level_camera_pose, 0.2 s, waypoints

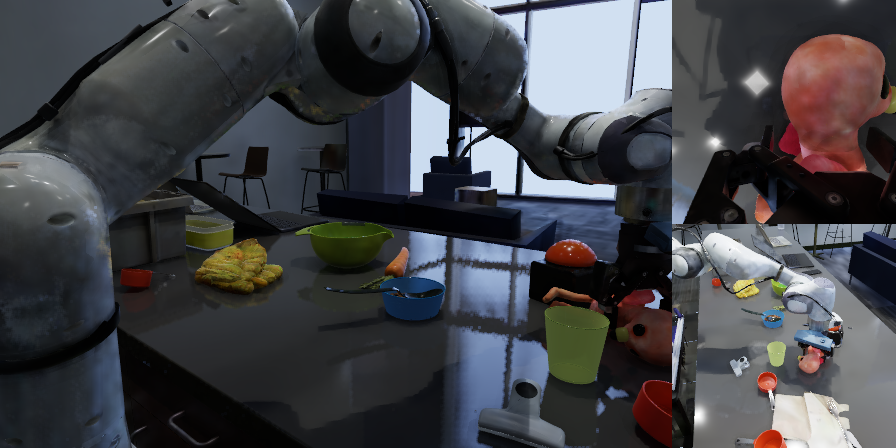R 452 304 655, 0 100 -1, -100 0 -9, 83. Camera 336, 0 20 98, 100 2 0
R613576414500600499400500491083

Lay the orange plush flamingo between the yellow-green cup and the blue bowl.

R612576413500600500400500490083
